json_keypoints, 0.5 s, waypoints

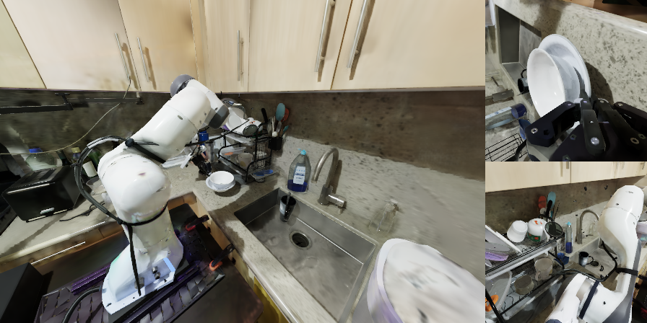R 386 303 83, 18 -70 -69, -19 66 -72, 7. Camera -9 -413 561, 62 66 -42, 73 -68 1
{"arm": {"points": [364.0, 386.7, 165.7, 388.1, 293.5, 92.9, 383.0, 311.5, 73.1]}}

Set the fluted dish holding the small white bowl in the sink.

{"arm": {"points": [424.1, 188.8, 167.0, 429.2, 96.3, 90.0, 428.2, 110.3, 75.8]}}
